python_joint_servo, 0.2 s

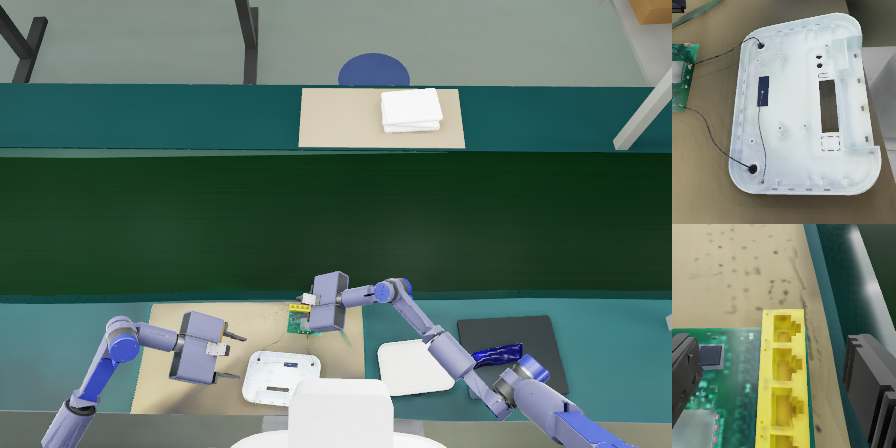R joints -51 94 48 -60 60 54 -65, 466 120 36, 6 77 -63, 100 -8 0, 45. L joints 65 63 -68 -115 -73 87 53, 297 252 167, -5 -74 -67, -100 7 0, 82. Camera 44 -2 1351, 46 2 -89, 2 -100 -1
right.servo_j([-0.893, 1.634, 0.833, -1.051, 1.052, 0.937, -1.136])
right.gripper.move(0.045)
left.servo_j([1.140, 1.105, -1.180, -2.007, -1.275, 1.514, 0.925])
left.gripper.move(0.082)

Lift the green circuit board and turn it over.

right.servo_j([-0.891, 1.640, 0.835, -1.040, 1.053, 0.933, -1.141])
right.gripper.move(0.033)
